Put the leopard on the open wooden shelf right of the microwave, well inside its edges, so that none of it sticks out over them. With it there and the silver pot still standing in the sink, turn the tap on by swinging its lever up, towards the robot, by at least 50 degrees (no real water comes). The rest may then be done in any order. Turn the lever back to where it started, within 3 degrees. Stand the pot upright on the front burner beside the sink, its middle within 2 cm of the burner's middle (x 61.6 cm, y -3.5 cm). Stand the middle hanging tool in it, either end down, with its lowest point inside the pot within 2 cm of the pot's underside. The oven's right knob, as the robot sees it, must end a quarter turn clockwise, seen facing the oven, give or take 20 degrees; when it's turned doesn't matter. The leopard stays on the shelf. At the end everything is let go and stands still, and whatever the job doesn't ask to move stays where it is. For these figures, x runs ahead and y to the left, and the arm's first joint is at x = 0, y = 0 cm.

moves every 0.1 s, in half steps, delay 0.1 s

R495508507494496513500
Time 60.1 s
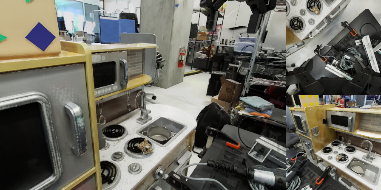C521 R547499343501600501599499514085

R488518512487494528500
R477524527484488550500
R472524536486486565500
R468514548496480578500
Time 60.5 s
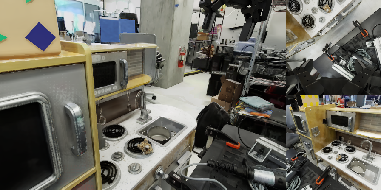C521 R544502346481598493596520518085

R466506549502478585500
R463494543512476589500
R461488538516476590500
R460478532524482589500
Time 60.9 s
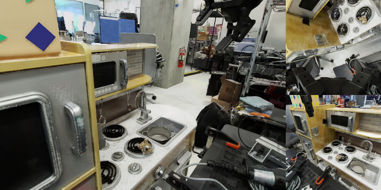C521 R537502354435575489569565532085

R459474530528488590500
R459472528531502586500
R460474534531510582500
R465486541528526565460
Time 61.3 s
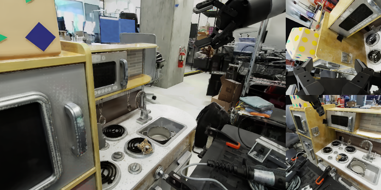C521 R530496360405532494525583550085

R469498544524530552460
R479508531513526530460
R475534541505528519460
R481532529501522508469
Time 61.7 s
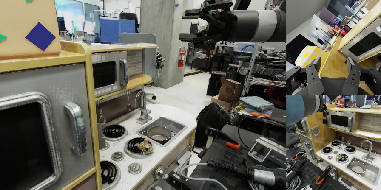C521 R525495367401502512509580559047

R488524514496512499480
R482530521497518495494
R468580535489528482500
R456626546483534469500
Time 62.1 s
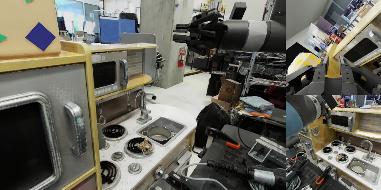C521 R522501372403501525515581557022

R462652524479522454500
R466658509480514448500
R475666490481504440500
R479666480482498438500
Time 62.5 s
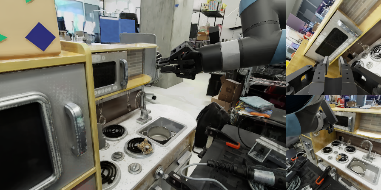C521 R515527377412531536545578544022

R491670468484490435500
R498670463484486433500
R511668459489480429500
R515662458491476430500
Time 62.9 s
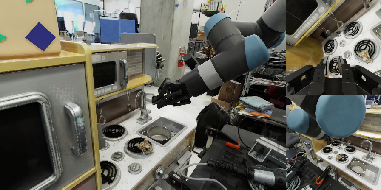C521 R513557372431566528571557541022

R524652461497472429500
R528644466499470431500
R532632475505468432500
R533626483507468434500
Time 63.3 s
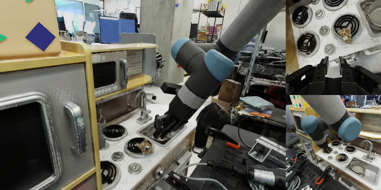C521 R517584367462591518581524553022

R530608493511470441500
R526598500513472447500
R520576503511474457500
R515564506510478463500
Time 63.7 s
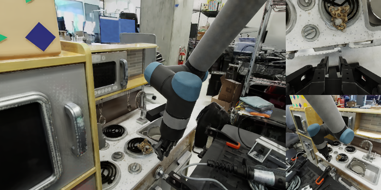C521 R522603366492597521573491568022

R510542504508484475500
R506532503507488481500
R504516501504494490500
R502510498
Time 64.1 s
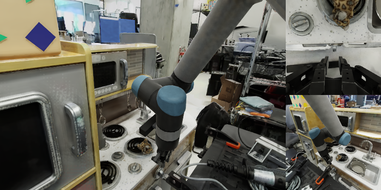C521 R523610368505596526563476574022

R503502494
R503502496
R503502496
R503502496
R503502496
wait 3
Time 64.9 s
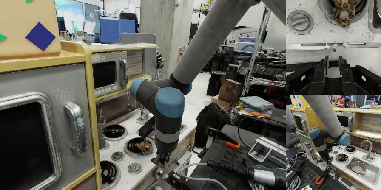C521 R524611368506596526562476574022

hold
R501524506
R502548512
R503568519
R504570523
R503558521
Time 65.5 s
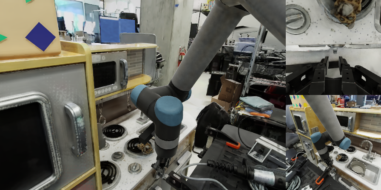C521 R524619369507596526562476574022

R501544516
R500530514
R500530514
R498518512
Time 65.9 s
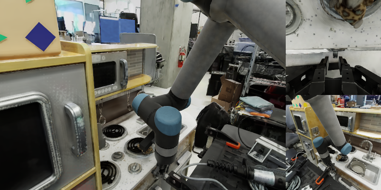C521 R525627371507596526562476574022

R499508508
R497500506
R497500506
R497500506
R497500506
R499500504
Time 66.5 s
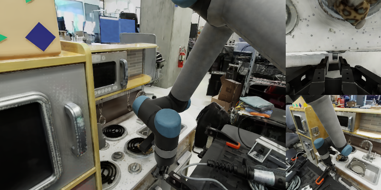C521 R525629372507596526562476574022

hold
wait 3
R503496505495500503500
R507494509491500509500
R508494511484500512500
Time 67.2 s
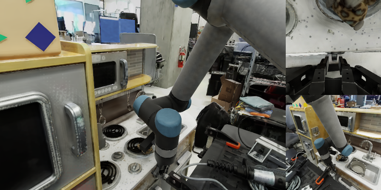C521 R525629373505597525563477575022

R511494510481500515500
R509494508479500517500
R509496506477500519500
R509496506475500518500
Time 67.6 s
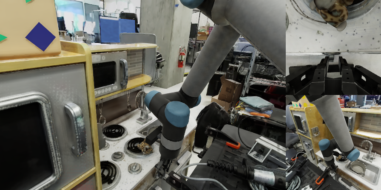C521 R526629375495599514564492576022

R509496506474500520500
R511498506472500522500
R509500506472500522500
R511504506472500520500
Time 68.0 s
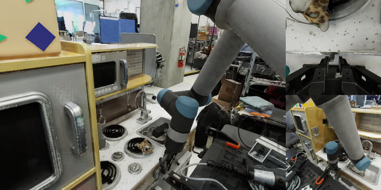C521 R528628377482598499564513576022

R509504506475500518500
R510506504477500517500
R508506503479500517500
R506506501482500513500
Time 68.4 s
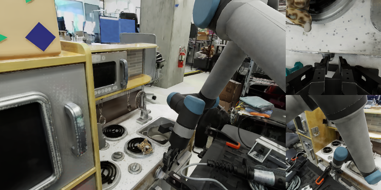C521 R529629378470594485561531573022

R504506501484500512500
R502502498489500506500
R503500496493500503500
R503498496
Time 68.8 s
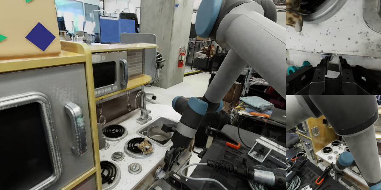C521 R530630379464591478559541570022

R503500496
R501500496
R501500496
hold
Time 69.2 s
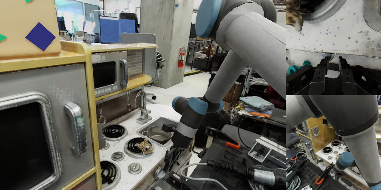C521 R530630379464590477559541570022

hold
R510478504
R518456511
R515434508513500494500
R504428503524502490500
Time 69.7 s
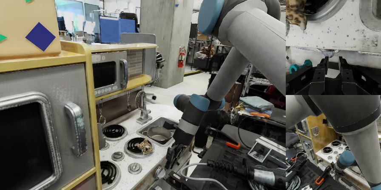C521 R532625380465591477559541570022

R489428494535504483500
R483434493539506484500
R477434490543506487500
R475432490544506491500
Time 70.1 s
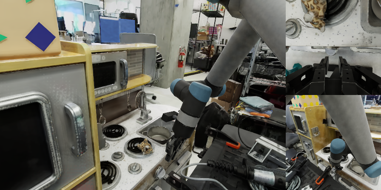C521 R531614378473596496564521574022

R469426493546504505540
R462424494548504516540
R458426497548502532540
R457430501545502538540
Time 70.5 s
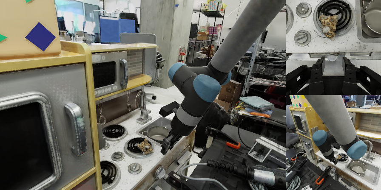C521 R525601377470593523566502575042

R463442502536500538537
R469450501529500533525
R481470503517500519513
R491484503509500509500
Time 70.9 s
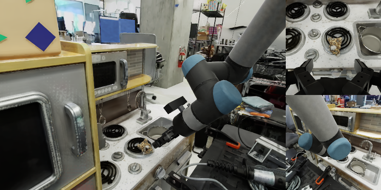C521 R519592376452578541566500575084

R499494504
R500494502
R497494504
R497496504
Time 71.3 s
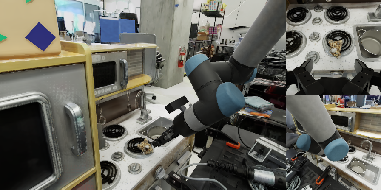C521 R519591376451576543566501575085

R498498502
hold
hold
hold
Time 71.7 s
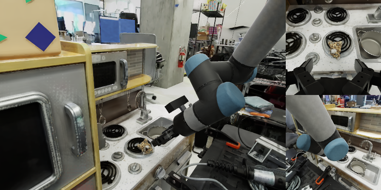C521 R519591377451575543566500575085

hold
R488516512502498500500
R478532525502494502500
R463552539503490505500
R457560544503488507500
R459558540503490505500
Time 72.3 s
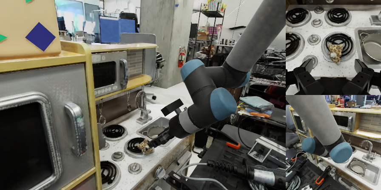C521 R515596381447574542563500578085

R466552533504494503500
R474544524
R474544520
R477540517
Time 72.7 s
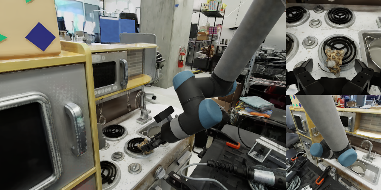C521 R509605387445572542560500580085

R477540515
R486526510
R493514505
hold
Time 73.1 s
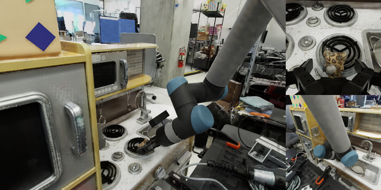C521 R505610389445572542560500580085

hold
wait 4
R500500498500498500460
R500500498500498500460
R500500498500500500460
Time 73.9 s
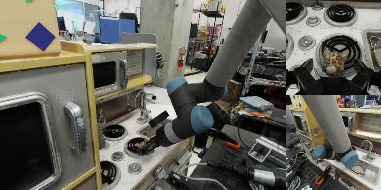C521 R505611389444572542560499580075

R502500500498502500460
R502500500498500500460
R500500500500498500460
R500500498500500500462
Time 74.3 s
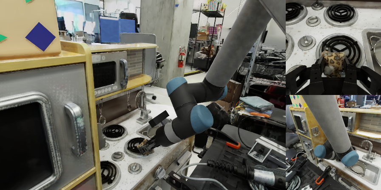C521 R505611389444572541560500580038

R502500500500500500463
R502500500500500500463
hold
hold
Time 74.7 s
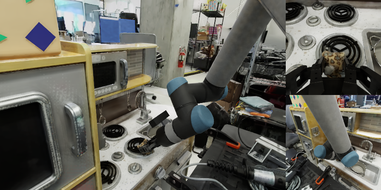C521 R505611389444572541560500580037

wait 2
R500474500
R500446500
R499414506
R500402512502502502490
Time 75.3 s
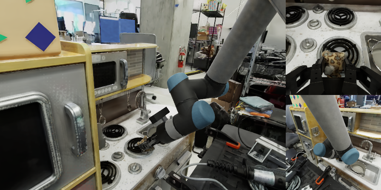C521 R505605389444572542560500580037

R502390539505502507490
R504384561507504509490
R505378584510504512490
R504376588510506514490
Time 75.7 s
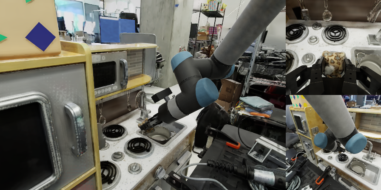C521 R506586397442568545561500579036

R505374592512506514490
R506374590510506514490
R505374592512506514490
R505376592510506514490
